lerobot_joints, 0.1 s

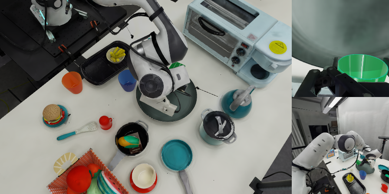R joints -2 50 -5 -82 43 112 -132, 669 74 45, -14 59 -79, -97 -23 1, 78. Camera 910 -370 857, -30 34 -89, 75 66 0
{"j1.pos": -1.6, "j2.pos": 50.5, "j3.pos": -4.7, "j4.pos": -81.6, "j5.pos": 42.7, "j6.pos": 111.8, "j7.pos": -131.6, "grip.pos": 88}

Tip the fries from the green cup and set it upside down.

{"j1.pos": -2.8, "j2.pos": 55.0, "j3.pos": -4.4, "j4.pos": -77.2, "j5.pos": 42.3, "j6.pos": 111.0, "j7.pos": -132.8, "grip.pos": 43}
